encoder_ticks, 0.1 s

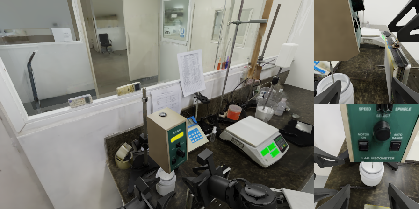R joints -40 -60 62 134 -75 -27 -31, 489 -51 236, 69 56 -45, 63 -77 1, 49. L joints -5 36 -25 -120 30 7 14, 488 36 177, 63 -77 0, -77 -63 0, 67. Torso joints -192. Base. Camera 150 59 690, 88 0 -48, 0 -100 0
1592,1362,2754,3570,1198,1737,1694,49,1994,2463,1765,684,2393,2125,2211,67,-192,0,0,2048

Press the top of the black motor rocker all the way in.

done
